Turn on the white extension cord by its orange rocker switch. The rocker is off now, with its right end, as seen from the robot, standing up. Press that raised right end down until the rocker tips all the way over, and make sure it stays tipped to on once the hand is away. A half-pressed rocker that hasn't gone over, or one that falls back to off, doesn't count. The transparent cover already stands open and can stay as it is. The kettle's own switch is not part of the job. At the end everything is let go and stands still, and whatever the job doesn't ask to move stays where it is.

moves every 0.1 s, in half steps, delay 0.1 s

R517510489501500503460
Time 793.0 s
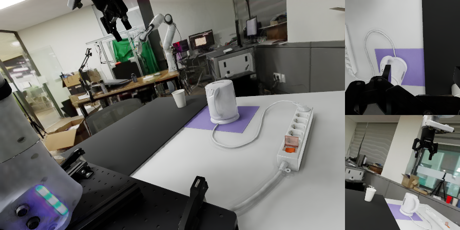C521 R459482419523597493431522569088e406394312

R533520477503500504460
R566540454505498507460
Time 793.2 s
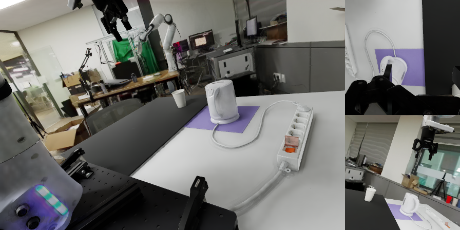C521 R460483418523597493431521570080e406394312

R593556437506496510460
R616570415509496514460
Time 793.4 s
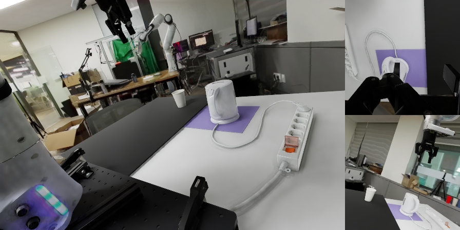C521 R464486416522597493431520570060e407394311

R627578403510496515460
R630582397512496516460
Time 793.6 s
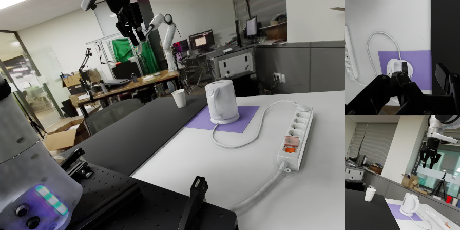C521 R474491410518598494430517570040e409394311

R629584399514494517465
R627588403514494517474
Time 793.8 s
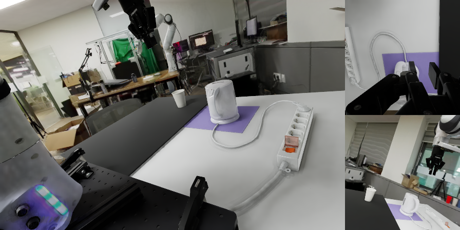C521 R484497402515599497430513570020e410393310

R627590407512494516484
R630594411512494516495
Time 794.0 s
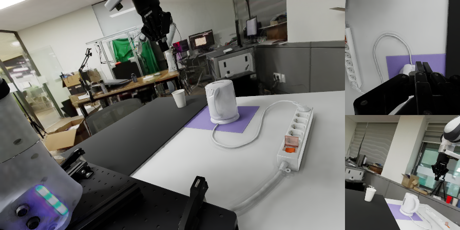C521 R494504394510599500429507570003e414393311

R631596414511494517500
R632600414509494516500
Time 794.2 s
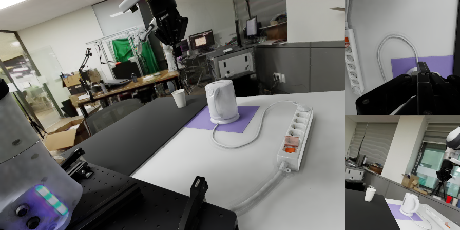C521 R504510386506600503428502569000e419393314

R638600417510496515500
R642602422509496514500
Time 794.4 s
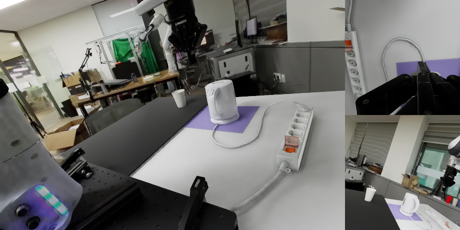C521 R512518379501600506428497569000e425394317

R645606424509494514500
R645612424509494514500
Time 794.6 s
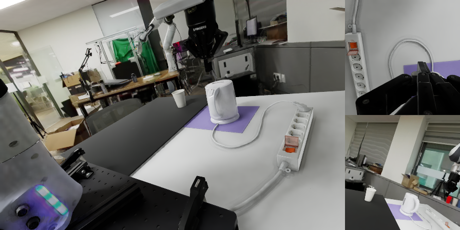C521 R521525372497600508428492569000e433396322

R647618425509494514500
R644626427510494515500
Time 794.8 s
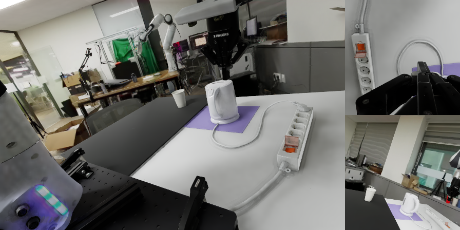C521 R531533365494599510428488568000e443400327

R638632429509494516500
R621632440509494516500
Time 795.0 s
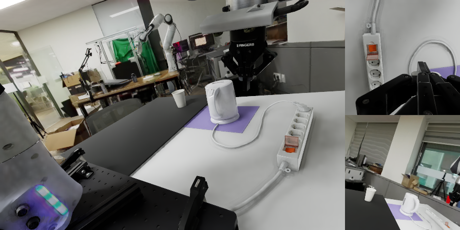C521 R541542358491599512428485568000e454406331

R608630451511492517500
R583616472510494515500
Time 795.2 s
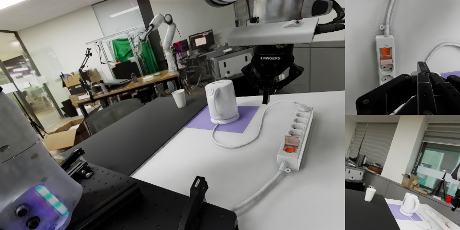C521 R549552352487598513428482567000e464413332

R567604486511494513500
R548580499510496510500
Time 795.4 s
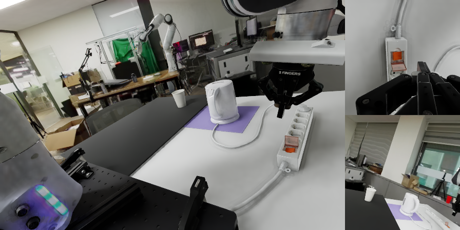C521 R554561348484598514428479566000e472421333

R533562506510496507500
R522538510508496506500
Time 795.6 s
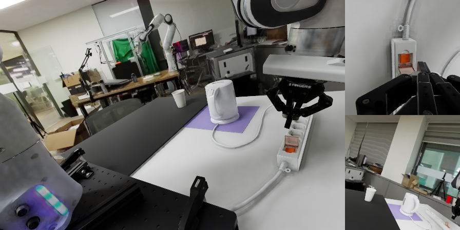C521 R557568347482597515428476566000e478427333

R515522510509496505500
R510508510507498504500
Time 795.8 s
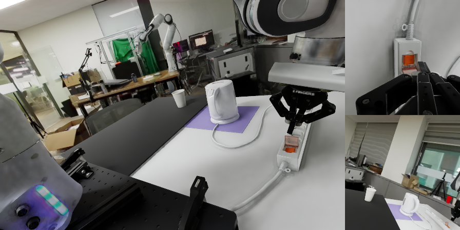C521 R558571347481597515428475565000e480430333

R510498507508498502500
R506496506508498502500
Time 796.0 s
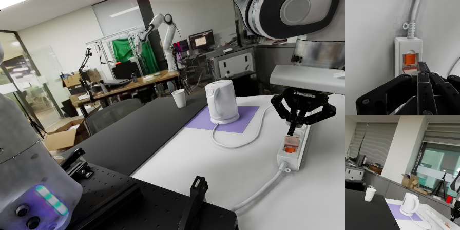C521 R558572348480597515428475565000e481432333

R504494505508498502500
R503496504507500504500
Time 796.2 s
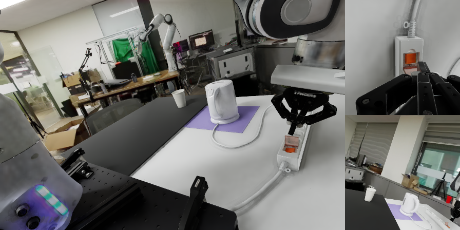C521 R559572348480597515428475565000e481432333

R502496505507500504500
R503496504
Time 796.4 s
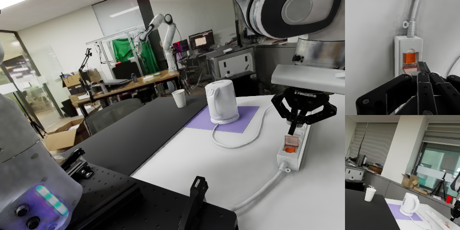C521 R559572348480597517428474564000e481432333

hold
hold
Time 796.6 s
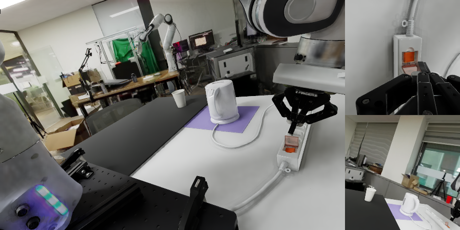C521 R559572348479596518428472564000e481432332

hold
hold
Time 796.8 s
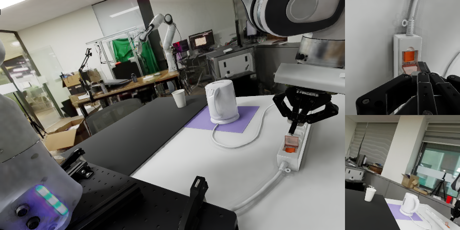C521 R559572348479596519428472564000e481432332

hold
hold
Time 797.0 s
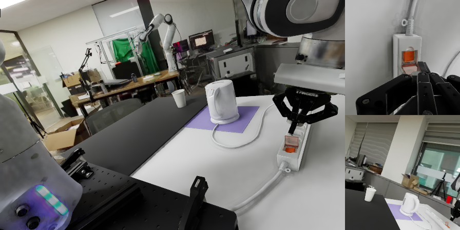C521 R559572349479596519428472564000e482432332

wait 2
R501508503
R500518504
R501532507
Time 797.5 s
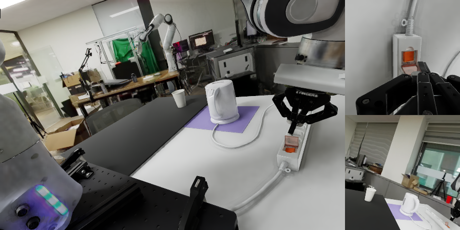C521 R559572349479596519428472564000e482433332

R502544508
R506550506
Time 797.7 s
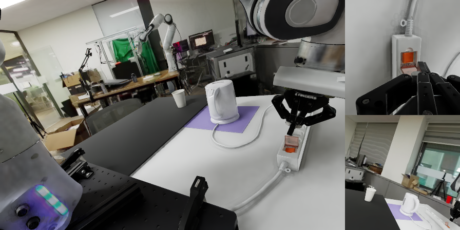C521 R558574349478596519428471563000e482434332

R509552505
R511548501
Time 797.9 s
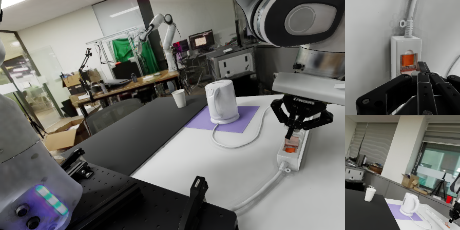C521 R558577350477595519429470563000e483436332

R512542499
R513534498
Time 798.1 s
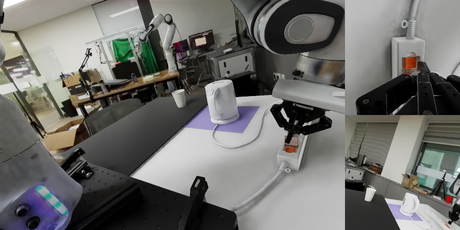C521 R558581350477595519429470564000e485438333

R514528499498500495500
R514524499499500493500
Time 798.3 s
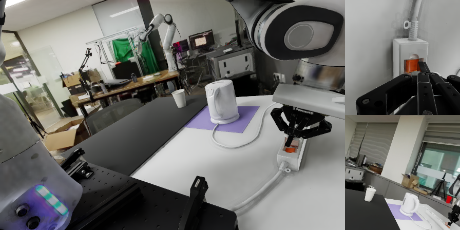C521 R558583350477595518429470564000e485440333

R512522499499500493500
R510522499
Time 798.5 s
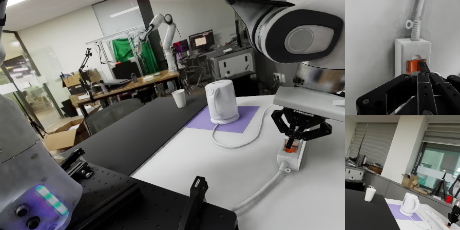C521 R558584350477596518429471564000e486441333

R510522499
R510520499
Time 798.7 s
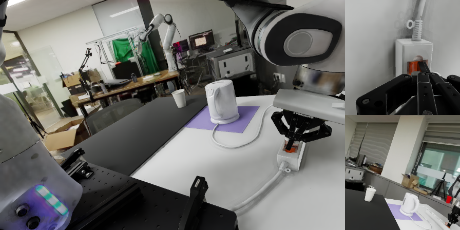C521 R558586350477596518428471564000e486441333

R510518499
R510514499
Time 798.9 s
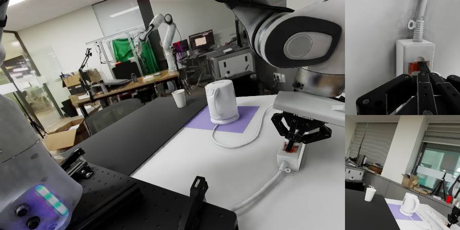C521 R558587350477596518428471564000e486442333

R510514499
R510514499
R510514499
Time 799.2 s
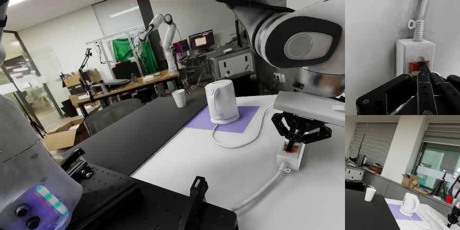C521 R558587350477596518428471563000e487442333

R508514498
R503512499
